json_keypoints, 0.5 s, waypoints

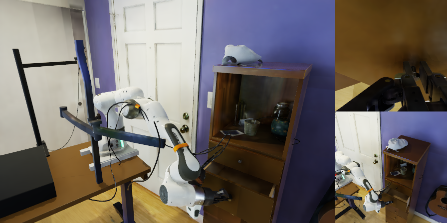R 788 209 -593, 28 90 -34, 57 13 81, 15. Camera 1202 -466 77, -75 58 -31, 61 79 0
{"arm": {"points": [754.1, 101.0, -551.9, 777.6, 206.2, -607.4, 797.7, 211.0, -578.7]}}

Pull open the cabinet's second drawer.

{"arm": {"points": [770.6, 23.2, -550.7, 808.3, 123.5, -605.7, 819.4, 126.3, -589.2]}}
